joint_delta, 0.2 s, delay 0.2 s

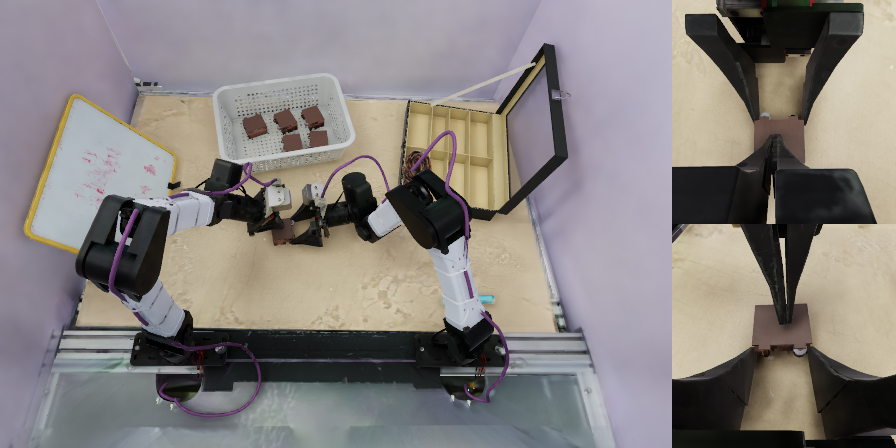R joints 35 129 56 51 -61 -21, 294 73 20, -13 97 -20, 99 13 0, 57. L joints -17 94 43 -5 47 50, 291 103 51, 13 -81 -57, -99 -15 -1, 0. Camera -186 12 975, 46 -4 -89, 0 -100 4

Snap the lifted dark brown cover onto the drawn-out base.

R499497502497501500459 L499501505483494495500
